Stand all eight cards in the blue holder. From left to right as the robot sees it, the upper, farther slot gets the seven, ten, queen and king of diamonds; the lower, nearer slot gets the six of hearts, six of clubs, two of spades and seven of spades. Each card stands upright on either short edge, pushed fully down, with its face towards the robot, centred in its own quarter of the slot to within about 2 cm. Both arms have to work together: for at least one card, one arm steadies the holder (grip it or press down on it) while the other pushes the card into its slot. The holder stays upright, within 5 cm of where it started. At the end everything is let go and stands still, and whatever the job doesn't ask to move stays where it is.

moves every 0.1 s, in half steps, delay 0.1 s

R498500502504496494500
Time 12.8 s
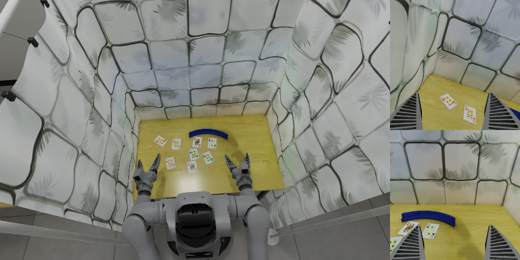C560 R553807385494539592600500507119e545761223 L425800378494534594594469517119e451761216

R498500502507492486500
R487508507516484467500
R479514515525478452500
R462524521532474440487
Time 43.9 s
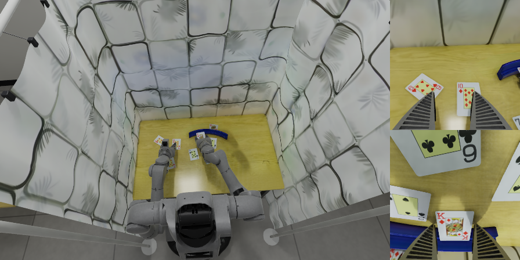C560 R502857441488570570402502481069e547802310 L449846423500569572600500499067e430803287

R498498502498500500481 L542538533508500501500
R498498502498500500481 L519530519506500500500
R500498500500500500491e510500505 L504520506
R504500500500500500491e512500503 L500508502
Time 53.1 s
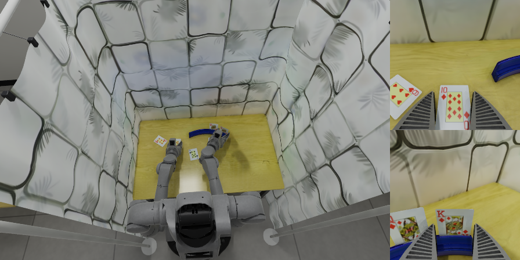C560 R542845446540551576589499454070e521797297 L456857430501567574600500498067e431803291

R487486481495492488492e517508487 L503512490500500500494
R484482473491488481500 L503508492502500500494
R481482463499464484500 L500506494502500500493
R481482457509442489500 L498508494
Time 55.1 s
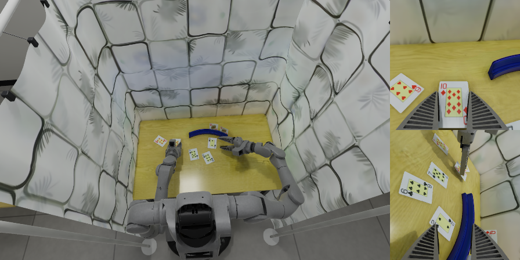C560 R534841421426554539472421555062e603781309 L457854427501567574600500498053e431803288

R502490506559458454500
R502492502560460452500
R502500496558462448500
R506504500558466444500 Le490498501
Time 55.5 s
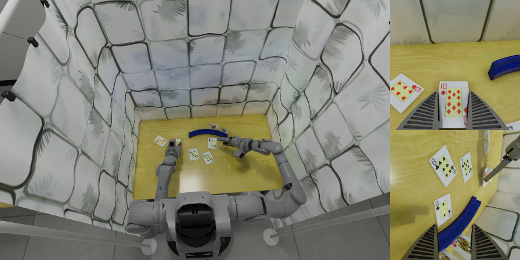C560 R536839424435562544433426505062e605778310 L457853427501567574600500498053e431803288

R506508502557468438500 Le488498501
R506508502555470434500e521482457 L496498504
R510506505547472437500e516482475
R510510505536476442500
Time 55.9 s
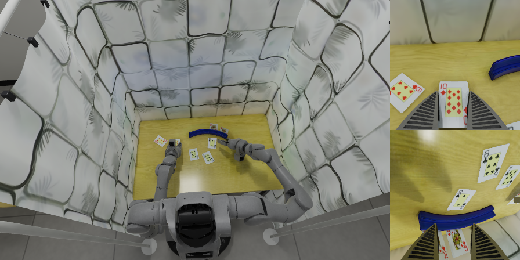C560 R539839427454567558412469465062e609775302 L456853427501567574600500498053e430803289

R508512501523484458500
R508504503514490473500
R506504502507496486500
hold
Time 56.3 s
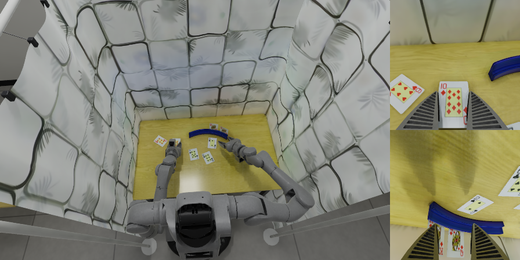C560 R540840427466568565411499454062e611772301 L456853427501567574600500498053e430803289

hold
hold
hold
hold
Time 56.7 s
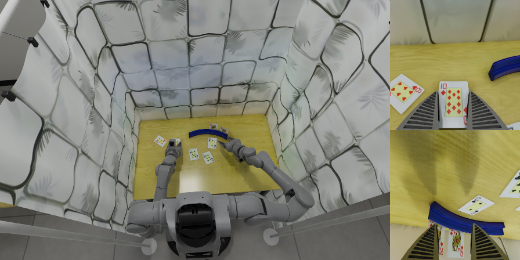C560 R540841427466568565411500453062e611772302 L456853427501567574600500498053e430803289

hold
hold
L508494499498502500490
L516486495496506500490
L545476491492514501504
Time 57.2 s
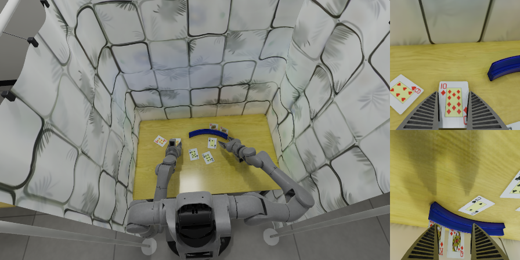C560 R540841427466568565412501453062e611772302 L457853427502567574600500498053e430803289

L571472489488522501500
L565476493490520499490
L548480497494516500490
L570488505502520500504
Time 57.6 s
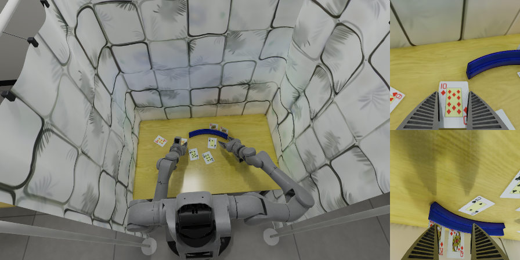C560 R540841427466568565412501453062e611772302 L470848425511572568599499484053e429803298

L581494512508522503500
L569500519512508497490e492498505
L543506521516492495490e509504483
L525514516514482497504
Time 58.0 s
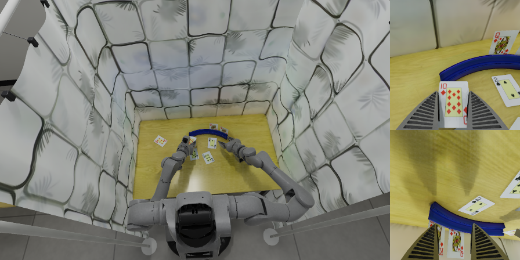C560 R540841427466568565412501453062e611772302 L485846428518567572597500475053e428802301

L519516509512480497500
L515512509510480497490
L511514509508480499490
L511512509508480499504
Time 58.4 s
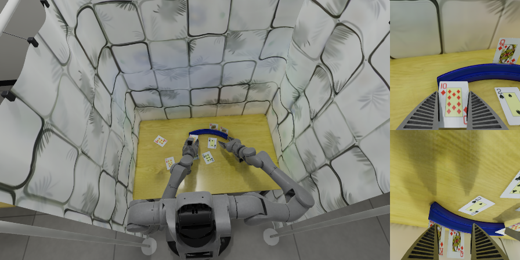C560 R540841427466568565412501453062e611772302 L488848431510560579599500487053e433803296

L509512509508480499500
L506512506508480499490
L506510506508480499490
L506510506506482498504
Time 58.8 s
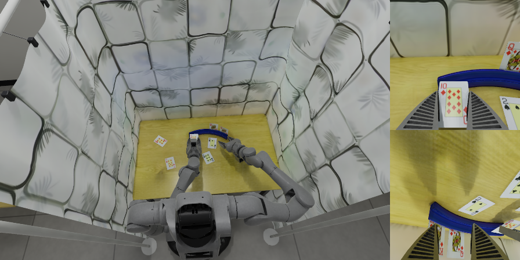C560 R540841427466568565412501453062e611772302 L489851434497554584600500504053e442803295

L505510508506482500500
L503508508506484500490e519496519
L505504508506486500490e513496521
L497502510504488500504
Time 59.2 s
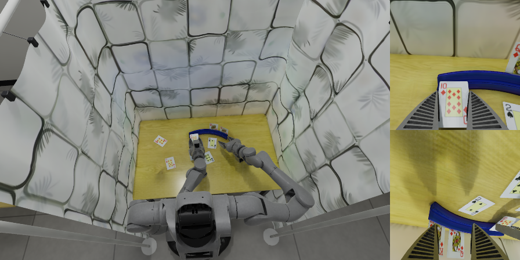C560 R540841427466568565412501453062e611772302 L490853435486551585599500516053e448802296

L502502506504492500500
L500500504504496500490
L500502502
L500502502500500500514
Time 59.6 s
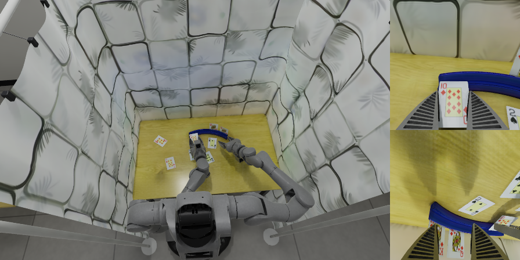C560 R540841427466568565412501453062e611772302 L490854436482549585598500521053e450802298

L500500502500500500514
L500498502500500500510
hold
hold
